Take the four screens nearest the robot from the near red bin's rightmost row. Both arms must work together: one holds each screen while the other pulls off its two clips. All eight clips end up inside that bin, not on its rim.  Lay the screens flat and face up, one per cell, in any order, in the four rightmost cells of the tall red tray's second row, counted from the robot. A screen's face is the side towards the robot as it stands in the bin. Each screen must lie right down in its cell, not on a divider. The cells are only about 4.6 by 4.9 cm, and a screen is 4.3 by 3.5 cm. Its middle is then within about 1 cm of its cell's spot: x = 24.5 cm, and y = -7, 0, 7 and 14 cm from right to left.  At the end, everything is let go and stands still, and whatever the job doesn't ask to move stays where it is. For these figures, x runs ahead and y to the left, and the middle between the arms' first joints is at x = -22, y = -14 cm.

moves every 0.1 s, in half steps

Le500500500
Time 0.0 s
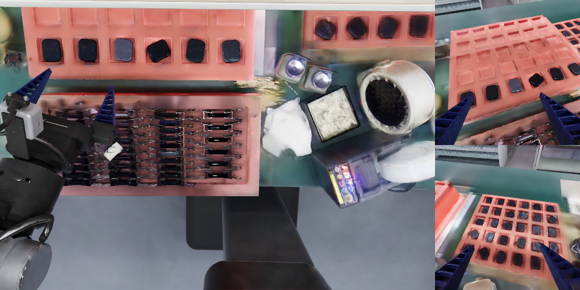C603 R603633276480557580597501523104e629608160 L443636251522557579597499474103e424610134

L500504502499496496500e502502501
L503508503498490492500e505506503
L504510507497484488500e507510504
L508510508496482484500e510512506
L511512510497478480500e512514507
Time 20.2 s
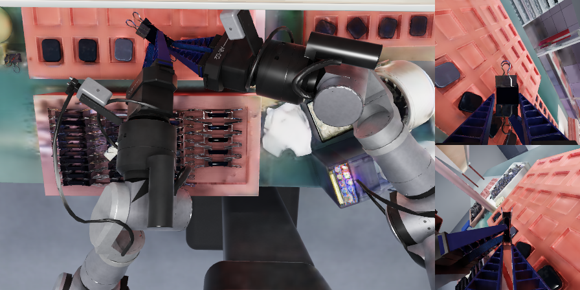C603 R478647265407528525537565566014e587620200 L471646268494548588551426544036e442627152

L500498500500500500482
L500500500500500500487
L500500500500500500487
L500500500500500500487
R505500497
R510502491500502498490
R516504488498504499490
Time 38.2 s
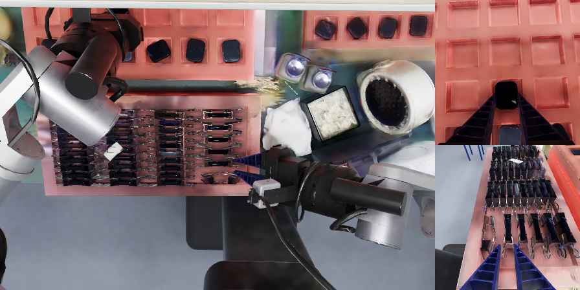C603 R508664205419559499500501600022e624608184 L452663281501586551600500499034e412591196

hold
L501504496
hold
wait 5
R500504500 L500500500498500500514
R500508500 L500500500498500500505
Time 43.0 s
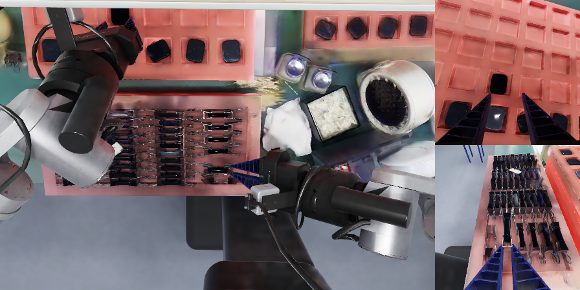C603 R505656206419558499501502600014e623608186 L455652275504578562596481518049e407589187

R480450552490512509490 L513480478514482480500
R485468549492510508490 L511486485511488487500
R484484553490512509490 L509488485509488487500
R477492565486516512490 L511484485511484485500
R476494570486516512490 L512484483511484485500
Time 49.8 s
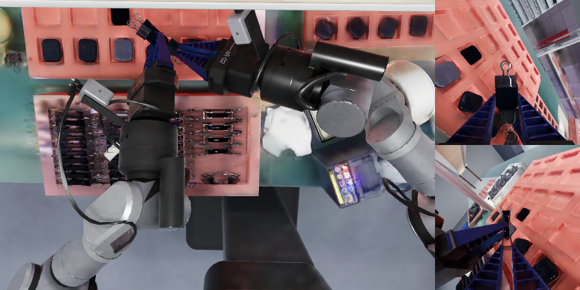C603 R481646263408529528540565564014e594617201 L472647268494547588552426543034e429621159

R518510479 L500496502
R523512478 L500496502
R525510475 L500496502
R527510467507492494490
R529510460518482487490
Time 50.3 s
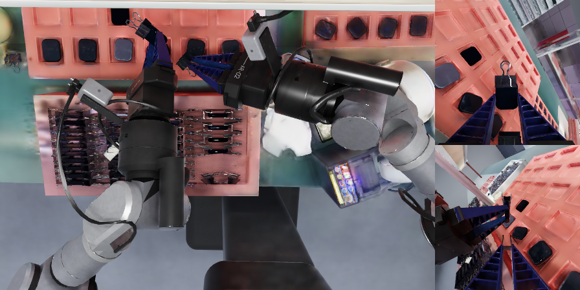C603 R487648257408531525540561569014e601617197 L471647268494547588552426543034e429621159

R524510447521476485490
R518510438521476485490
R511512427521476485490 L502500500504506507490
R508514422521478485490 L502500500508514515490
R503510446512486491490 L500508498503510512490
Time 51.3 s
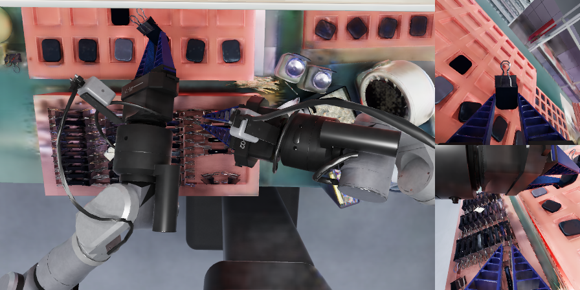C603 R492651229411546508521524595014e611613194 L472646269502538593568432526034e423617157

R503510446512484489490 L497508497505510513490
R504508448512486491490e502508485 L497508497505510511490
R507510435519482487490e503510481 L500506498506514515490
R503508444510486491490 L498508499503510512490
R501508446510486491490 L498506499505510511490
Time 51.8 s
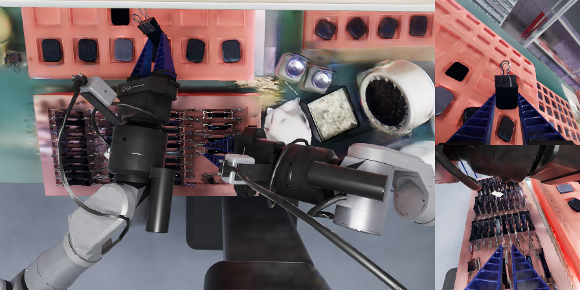C603 R492652217415552503511511599014e612614192 L472646269507534594576438517034e420614156

R507516438518482487490 L500504498508512515490
R503510444512484491490 L497508497505508513490
R503522462505492495490 L497508497503508512490
R501532471503496497490 L500506498503510512490
R501534471 L498506499505510511490
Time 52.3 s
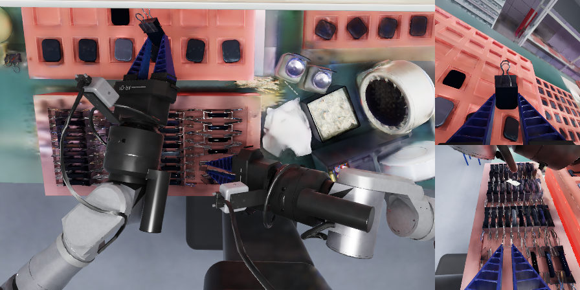C603 R493658206418558501501500600014e612615188 L473646269513528595584446504034e417611155

R501528477500496498490 L498506499504508509490
R501526485 L495506497
R500522492 L496504499
R502520493 L498504499
R501516494
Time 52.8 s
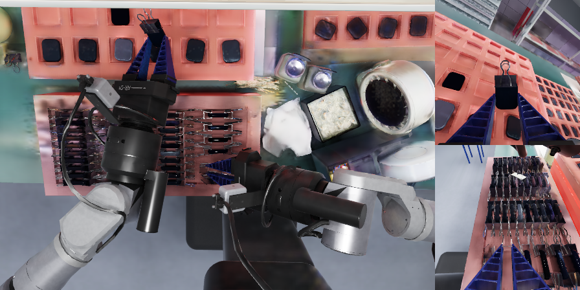C603 R493662204419558500499500600014e612616187 L473646269515528595586449501034e417611155

R501516494 L498504500
R501514494 L498502500
R502516493
R501514494
R501510496
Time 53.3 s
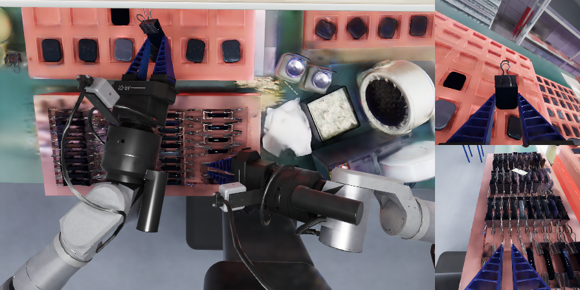C603 R493665204419558500500500600014e612617186 L472647269515528595586449502034e417611155

R501506496
R501504496e498506490
R501504496
hold
hold
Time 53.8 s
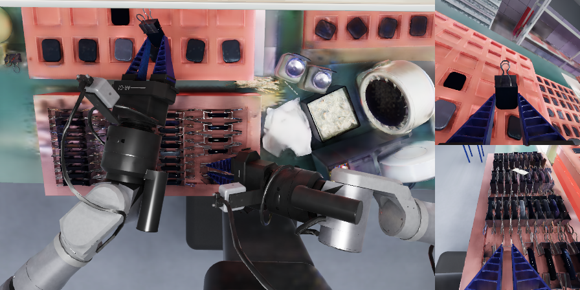C603 R493665203419558500499500600014e612617185 L472647269515528595586449502034e417611155

hold
R500502498500500500514
R500502498500500500513
R500500500500500500509
hold
hold
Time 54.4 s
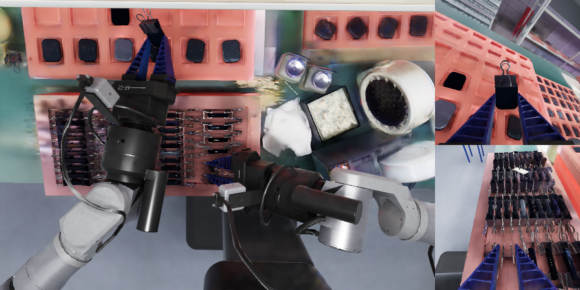C603 R493666203419558500499500600025e612617185 L472647269515528595586449502034e417611155

hold
R502474501
R505450503
R499438529494508510500
R495442555487516515500
R493460574486520518500
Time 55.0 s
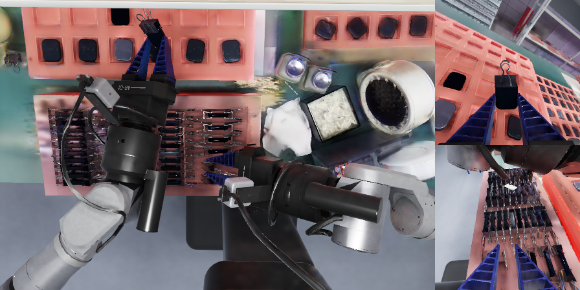C603 R493654210415552501507508599025e614615187 L472647269515528595586449502034e417611155

R490476577486520518500
R496490559490516511500
R494486557489516513500
R489482564484518518500
R494488559489516513500
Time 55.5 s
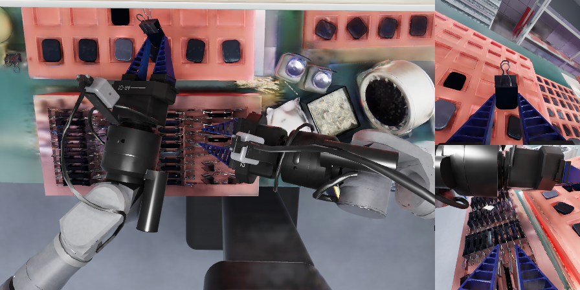C603 R491650225409541509520522595025e613615189 L472647269515528595586449502034e417611155

R494488559489516513500
R492482566486518518500
R494486559489516513500
R494486557489516513500e479514499
R490482566486518518500e473516498
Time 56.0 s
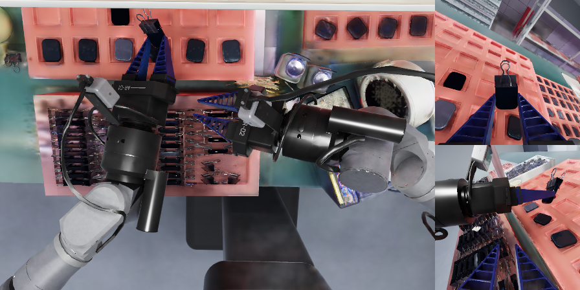C603 R489646240406530518529537588025e609617190 L472647269515528595586449502034e417611155

R495488557487516514500
R495490557487516514500
R492482566486518518500
R495486557489516513500
R494486557489516513500
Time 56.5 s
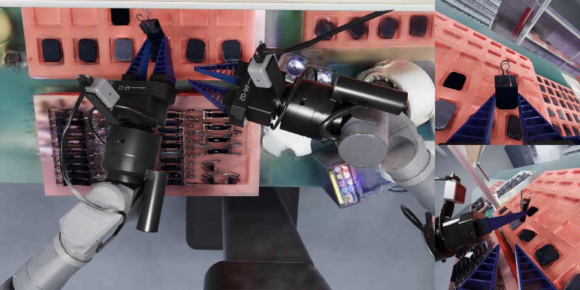C603 R487643254406520529535552578025e602620191 L472647269515528595586449502034e417611155

R488482567485518516500
R490486560487516514500
R478490555490512511500
R466492556492512510500
R472492544494510510500
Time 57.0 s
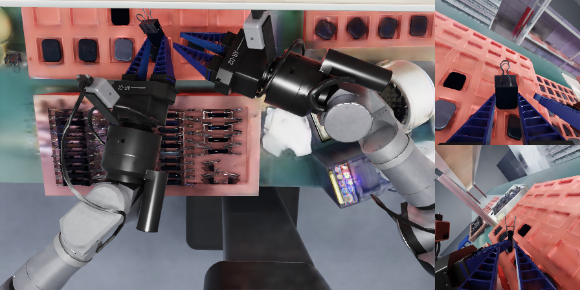C603 R481640268408513538537563568025e592621195 L472647269515528595586449502034e417611155

R472500529497504505500
R469502524
R468498520498502500500
R481500515
R483502508
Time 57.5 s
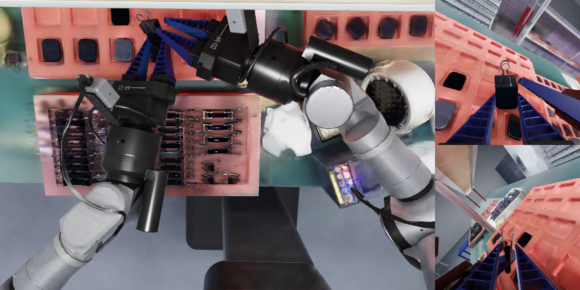C603 R475641273409512540538565566025e585621198 L472647269515528595586449502034e417611155

R481502507
R482500509
R485500508e497488519
R487500507e499486521
R487502505
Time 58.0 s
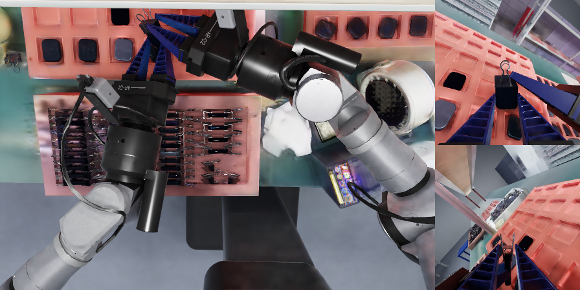C603 R471641275409512540538565566025e582619201 L472647269515528595586449502034e417611155

R487502505
R489500505
R495498503
R499496502
hold
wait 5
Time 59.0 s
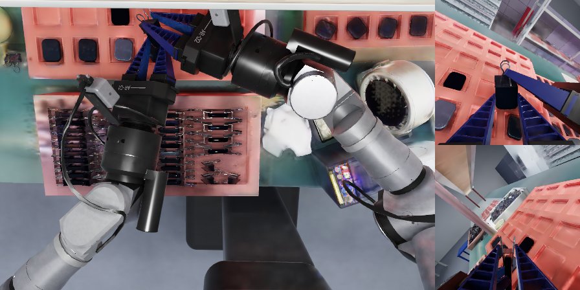C603 R469642275409512540538565566025e580619202 L472647269515528595586449502034e417611155

R500500500500500500481
R500500500500500500481
R500500500500500500491
R500500500500500500494
R500500500500500500494
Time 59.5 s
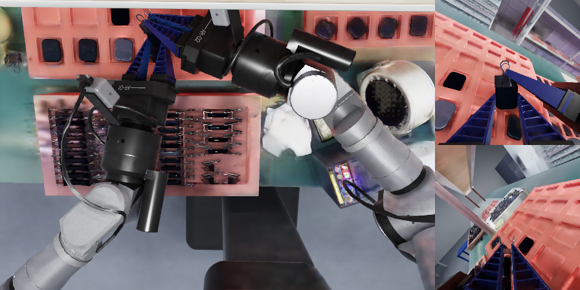C603 R469642275409512540538565566014e580618202 L472647269515528595586449502034e417611155

R500500500500500500494
R497496505
R496492509
R493488514
R492486518 L501504498
R494482524 L505506495
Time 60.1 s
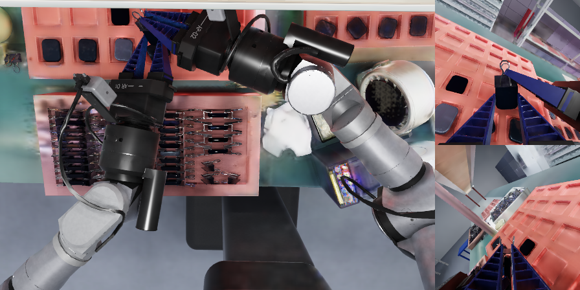C603 R467641276409514538537565566014e579617205 L471646270513527595586450502034e417611155

R493478531 L509506494
R493472537e491476529 L513506493
R492466543503504503490e490472533 L516508490497504497490
R521482519
R554480509
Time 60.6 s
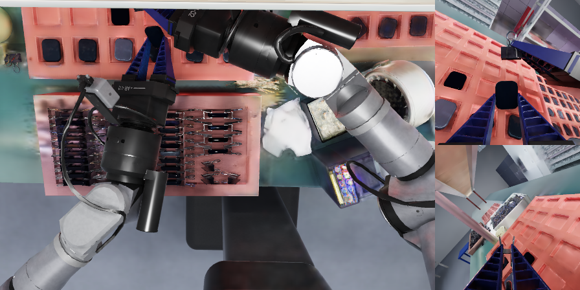C603 R469634284409512540537565566014e580612210 L472647268515528595586449502034e416610155

R547486505
R544500487505496495490 L499502506493502506490
R558508477506492492490 L499506511488504511490
R555510482504494493490 L499500511490504511490
R538520472506490492490 L500502508490502509490
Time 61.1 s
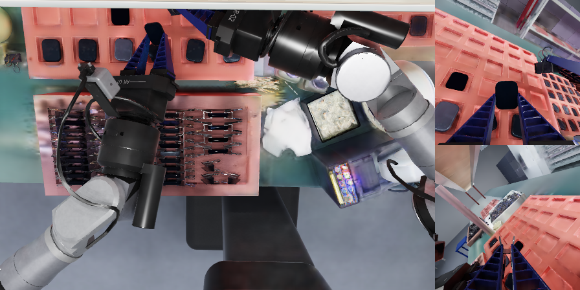C603 R482634280408515536537560571014e593611208 L472648270515536592589454504034e413607162

R535534458512486489490 L499504511490502511490
R540546453511486487490 L499504511491504513490
R524526471506492492490 L498502507494504508490
R519518467506492490490 L498502507494502508490
R522522447511486487490 L498506509490502511490
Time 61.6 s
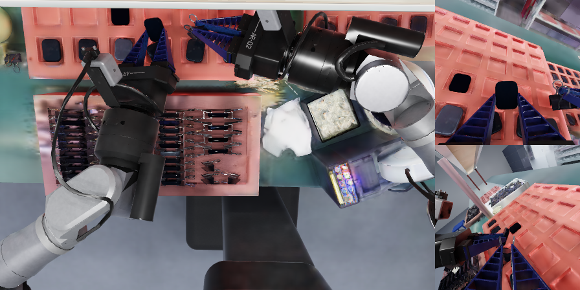C603 R489640271406521528535549580014e600612204 L471650272513545588593462505034e411604170

R527530436513484485490 L499502511490504511490
R522526431513484485490 L499502511490504511490
R519518427511484487490 L497504511489504513490
R517514426511486487490e537496474 L497506511489504513490
R509510454506492492490 L494504508494502508490
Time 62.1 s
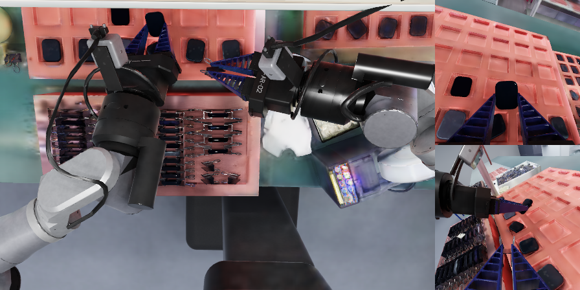C603 R495645254407530519529535589014e610610199 L472651274512554583596472505034e410600179

R508508451506490492490 L494504508494502508490
R516514438511486487490 L494508508490502511490
R517514426513484486490 L495504512489502513490
R511508452506490492490 L496504507494502508490
R511508452506490492490 L494502510494502508490
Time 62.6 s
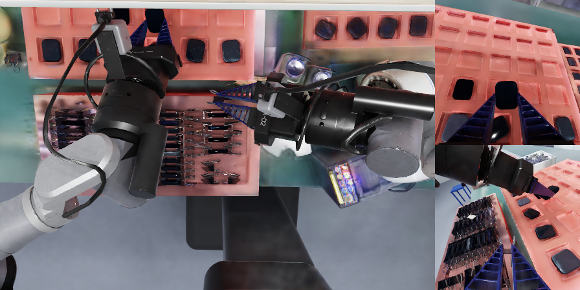C603 R498647241408538512522525594014e616607197 L471652276510561579598479504034e411597185

R516514440511488487490 L492508508490502511490
R517516426511486485490 L493504514491502513490
R510508450506490492490 L494504508494502508490
R510508450506490492490 L496504509493502506490
R516514438511488487490 L494508508490502511490
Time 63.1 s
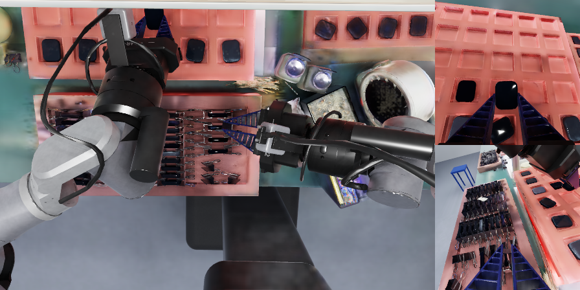C603 R502650227412546507515514598014e622604194 L470653278506568573599487503034e412595191

R518514423511484485490 L493506512489502513490
R511508452506490492490 L498506507491502506490
R511510454506490492490e507508478 L496506509494502508490
R516516440509486487490e508508473 L496512509490502511490
R516512432511486487490 L497512513488502511490
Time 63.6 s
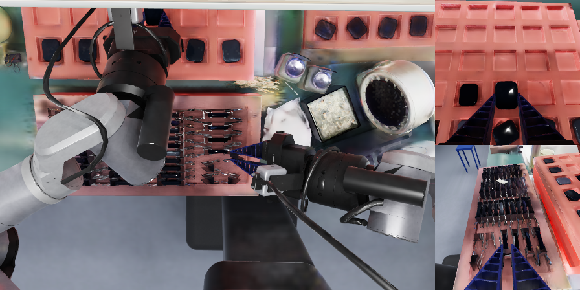C603 R506653213417555502504503600014e624605189 L470655280502574567600496501034e415594197

R510508456506492492490 L496508509494502508490
R504520466501496498490 L496510507
R506534474501498498490 L497516503497500503490
R505534470499496496490 L497516503
R503528479 L497512505497500503490
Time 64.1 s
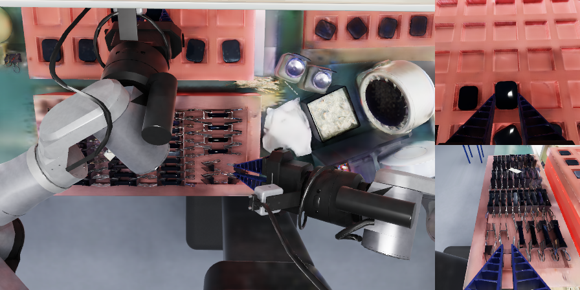C603 R507658205419558500500500600014e625606185 L470658281500576565600499500034e417595199

R501524487 L499506502
R501522494
R501520496
R501518496
R501514496
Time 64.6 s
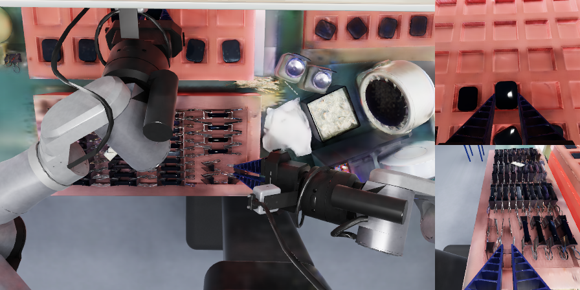C603 R507663204419558500500500600014e625608183 L470658281500577564600500500034e418595200

R501514498
R501514496
R499514496
R499510496
R501506498
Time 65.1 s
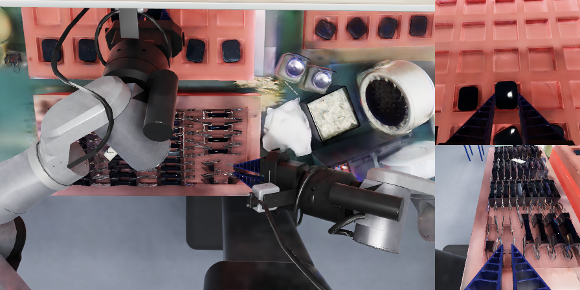C603 R507665203419558500500500600014e624608182 L469659281500577564600500500034e418595200

hold
hold
hold
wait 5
R500500500502500500514
R500500500502500500508
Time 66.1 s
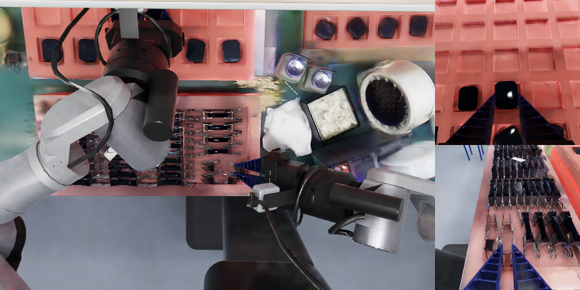C603 R508665203419559500500500600016e624608182 L469659281500577564600500500034e418595200

R498498499500500500505
hold
hold
hold
R503484505 L500510500
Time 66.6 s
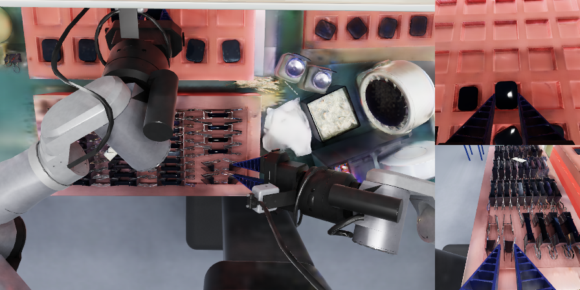C603 R507665203419559500500500600022e624608182 L469659281500577564600500500034e418595200

R506466509 L502518501
R503474528 L502518500
R498488535 L500512500
R499498537 L500510500
R497498530 L500508500
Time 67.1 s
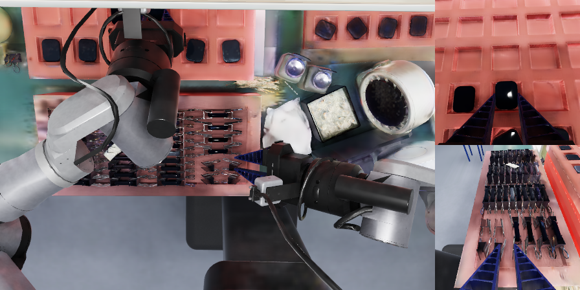C603 R508661208419559499500500600022e625606187 L470662282500577564600500500034e419597200

R499504521 L501506498498500499490
R499510515 L500502498494500499490
R499512511 L500500500494500499490
R500510508 L499498502496498501490
R499510506 L500500500496500501490
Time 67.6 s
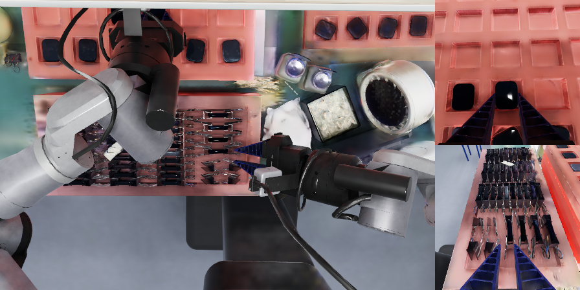C603 R508663212419559500500500600022e624606188 L470663281500580560600500500034e419596201

R499510506 L502500500496500499490
R499506504
L499500502488500501490
L499504502475500500490
L499502502485498499490
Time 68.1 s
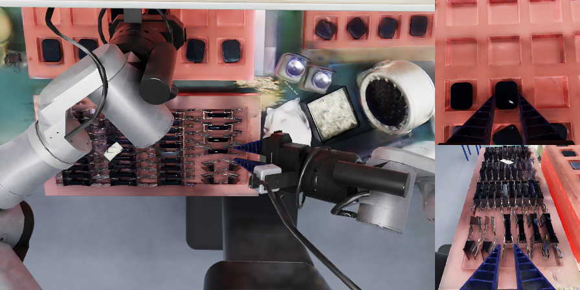C603 R508664212419559500500500600022e623606188 L470664281500586551600500500034e421594205

hold
hold
hold
hold
R496500499500500500493 L500500500500500500514
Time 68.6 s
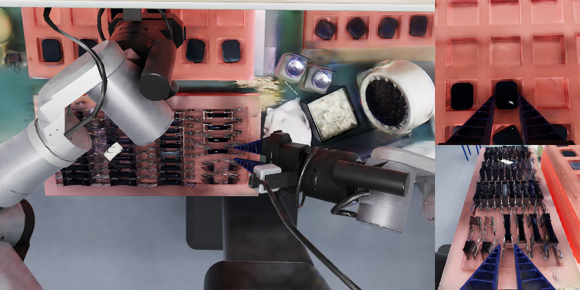C603 R507664212419559500500500600021e623606189 L470664281500586550600500501036e422594205

R492500500500498500493 L500500500500500500505
R490500500
R490500500
R492500500
R494502499
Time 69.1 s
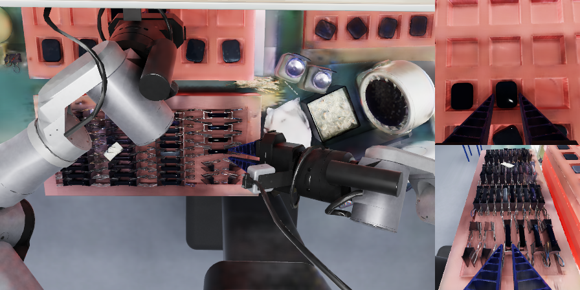C603 R505664212419558499499500600016e621608190 L470664281500586550600500501039e422594205

R494502501 L500496500
R494502499500498500500 L500492498
R492502500 L499488496
R492500500 L500486498
R492500500 L500486500
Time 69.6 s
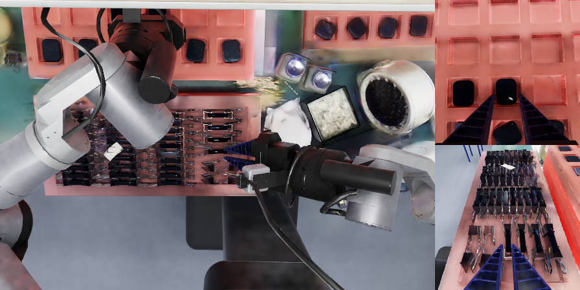C603 R502663212419558499498500600016e619609191 L470662280500587550600500501039e421594205

R492500502 L500486500
R492500500500498498500 L498484500
R492502500 L498486499
R492502500 L498486499
R494502499 L500486498
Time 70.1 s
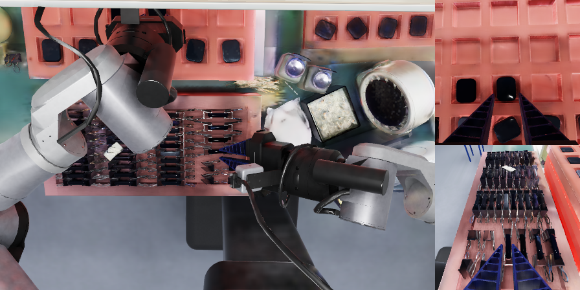C603 R500663212419558498497500600016e617610192 L470660279500587550600500501039e420593205

R494500501500498500500 L500486500
R492500502 L500486500
R494506501 L498490500
R498510499 L499494502
R500512500 L499496502
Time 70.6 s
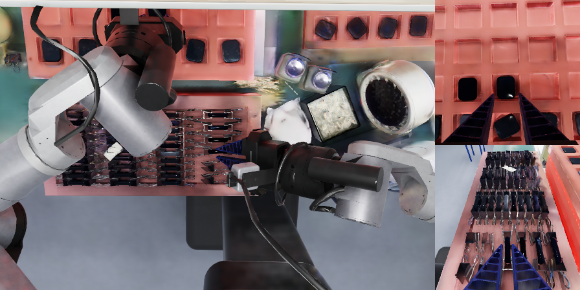C603 R498664212419558497496500600016e616611193 L470658279500587550600500501039e420592205

R500510500 L499496502
R500510500 L498496500
R500510498 L498496500
R500508498
R501506498
